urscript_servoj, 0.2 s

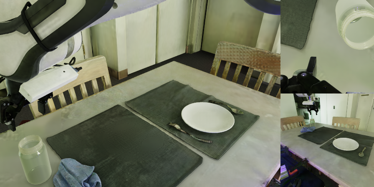R joints 26 41 -3 -82 2 135 6, 712 312 177, 18 8 -98, -27 96 3, 88. Camera 130 456 565, 62 -60 -50, -69 -72 0
servoj([0.4522, 0.7204, -0.0510, -1.4288, 0.0404, 2.3516, 0.1065])
rq_move(1)

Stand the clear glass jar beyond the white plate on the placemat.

servoj([0.4525, 0.7107, -0.0490, -1.4431, 0.0392, 2.3508, 0.1054])
rq_move(0)
